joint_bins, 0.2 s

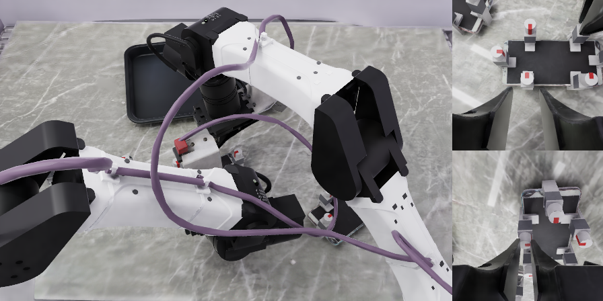R joints 43 140 131 -84 9 109, 339 25 74, 7 -15 -99, -91 -41 0, 14. L joints -71 112 72 -63 -59 -105, 224 55 74, 77 40 -51, 46 -89 0, 33. Camera -116 2 711, 57 0 -82, 0 -100 0

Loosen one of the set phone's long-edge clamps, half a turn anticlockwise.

128 126 120 140 130 77 18 128 128 128 128 128 128 96
